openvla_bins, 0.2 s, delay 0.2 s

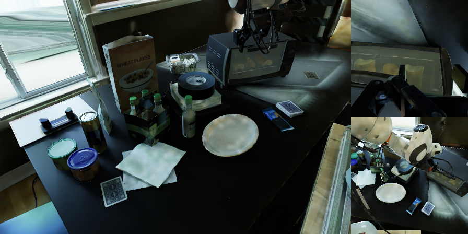R 298 -282 888, 13 58 81, -94 33 -9, 68. Camera 545, -4 -80 -59

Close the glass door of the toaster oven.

128 128 128 127 127 127 254
